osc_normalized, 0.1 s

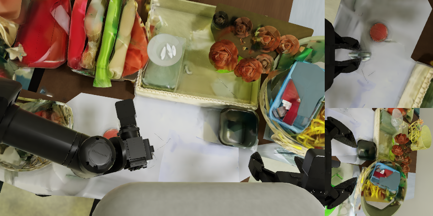R 272 -221 182, 57 10 -81, 16 -99 -1, 92. L 184 119 19, 1 -1 -100, 47 -88 1, 23. Camera 161 43 955, 19 5 -98, 27 -96 0

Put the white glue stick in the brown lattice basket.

[0.000, 0.000, 0.000, 0.000, 0.000, 0.000, -1.00, -0.005, 0.001, -0.003, 0.000, 0.008, -0.009, 1.00]
